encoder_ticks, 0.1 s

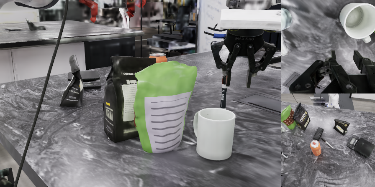R joints -28 33 -33 -68 26 95 -93, 483 -516 162, 12 9 -99, -54 84 2, 40. Camera -184 -829 354, 70 65 -30, 68 -73 0
1727,2418,1676,1276,2344,3127,995,40

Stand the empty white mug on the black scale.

1765,2393,1645,1211,2277,3170,1001,40
